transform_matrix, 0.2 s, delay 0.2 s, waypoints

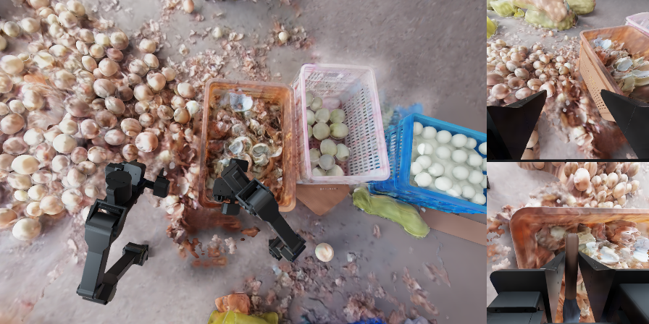R 271 -55 323, 32 31 -89, 95 -17 28, 16. L 317 202 380, 73 -24 -64, -30 -95 1, 86. Camera 171 6 1181, 20 -14 -97, -2 -99 14
right matrix: 0.064 0.945 0.321 0.271 0.935 -0.169 0.312 -0.055 0.349 0.280 -0.894 0.323; gripper: 0.016
left matrix: 0.614 -0.303 0.729 0.317 -0.190 -0.953 -0.236 0.202 0.766 0.007 -0.643 0.380; gripper: 0.086

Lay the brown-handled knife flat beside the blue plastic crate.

right matrix: 0.062 0.939 0.340 0.272 0.936 -0.173 0.307 -0.057 0.347 0.299 -0.889 0.327; gripper: 0.000
left matrix: 0.616 -0.301 0.728 0.318 -0.189 -0.954 -0.234 0.202 0.765 0.007 -0.644 0.380
